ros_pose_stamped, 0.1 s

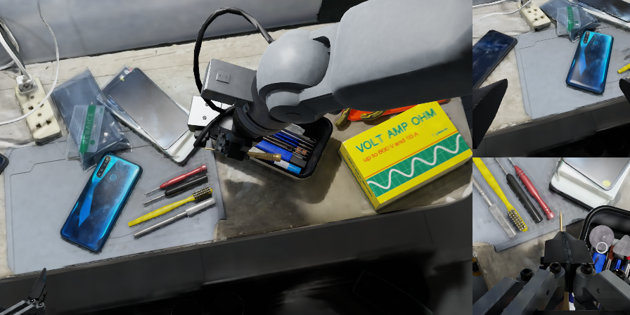R 445 30 84, 11 32 -94, 94 -34 0, 2. L 298 340 148, 79 -20 -58, -25 -97 -1, 98. Camera 117 55 956, 33 -6 -94, -17 -99 0
right_pose: {position: {x: 0.4452, y: 0.0296, z: 0.0841}, orientation: {x: -0.805, y: -0.567, z: -0.141, w: 0.099}}
right_gripper: {position: 0.0019}
left_pose: {position: {x: 0.2982, y: 0.3397, z: 0.1480}, orientation: {x: 0.882, y: -0.114, z: 0.455, w: 0.053}}
left_gripper: {position: 0.0984}

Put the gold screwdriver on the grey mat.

right_pose: {position: {x: 0.4229, y: 0.0550, z: 0.0860}, orientation: {x: -0.770, y: -0.615, z: -0.134, w: 0.107}}
right_gripper: {position: 0.0000}
